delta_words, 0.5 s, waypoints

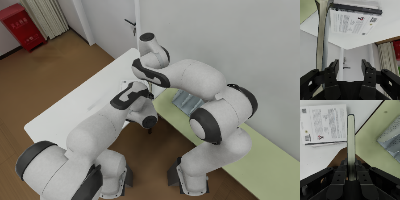R 10 820 633, 6 100 6, 100 -5 -6, 11. L -48 851 541, -16 56 81, -98 0 -20, 45. Camera 1154, 1 86 50, 100 -1 0

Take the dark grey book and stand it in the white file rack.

R right 46 down 5 near 23 tipaway 5 cw 11 tipright 2 close 10 L left 70 down 1 away 3 tipaway 0 open 1
